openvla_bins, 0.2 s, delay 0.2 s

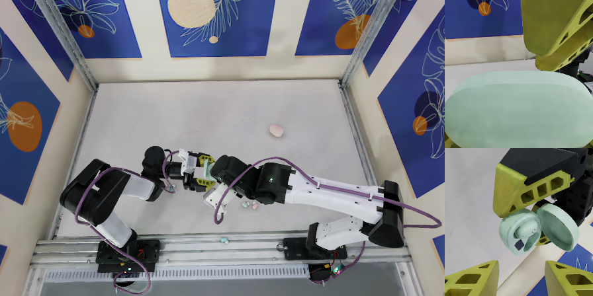R -2 75 823, -41 -10 91, -71 -60 -38, 35. L -28 82 875, 100 7 -3, -8 87 -48, 58. Camera 961, -1 -52 -86

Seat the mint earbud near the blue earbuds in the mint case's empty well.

135 131 129 115 128 153 99 128 127 128 128 128 127 49
